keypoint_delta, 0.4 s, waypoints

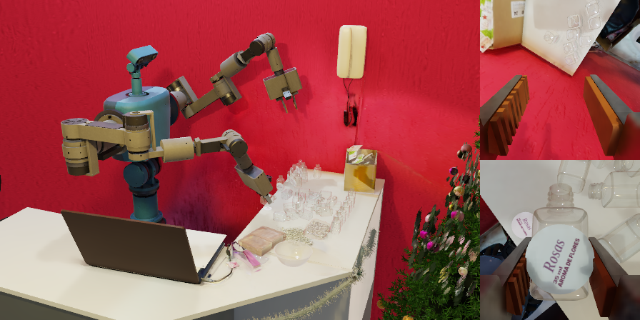R 95 758 1670, 44 86 25, 51 -1 -86, 28. L 208 513 2027, 34 94 4, -94 34 -7, 34. Camera 821, 0 34 94, 100 0 0

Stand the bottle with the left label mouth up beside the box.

R500502500502500496498501504 L494581388525495458525484486
